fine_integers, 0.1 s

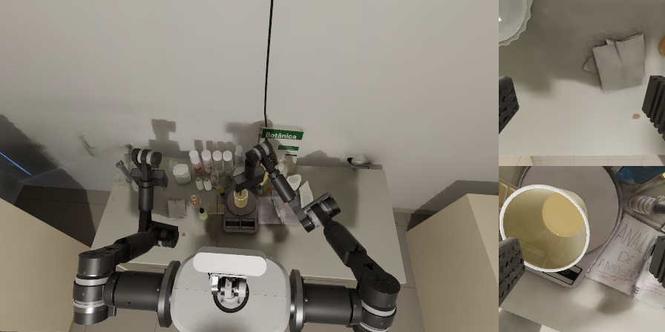R 509 -10 170, -2 4 -100, 51 -86 -5, 80. L 483 427 174, -2 0 -100, -2 -100 0, 80. Camera -87 -42 1415, 50 2 -86, 7 -100 1
50945,-1002,17041,-29831,-8219,142,8000,48291,42701,17427,31366,-259,-377,8000

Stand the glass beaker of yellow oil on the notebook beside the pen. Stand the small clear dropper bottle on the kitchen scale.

49816,2088,17257,-30003,-9130,-92,8000,48291,42694,17427,31375,-247,-383,8000
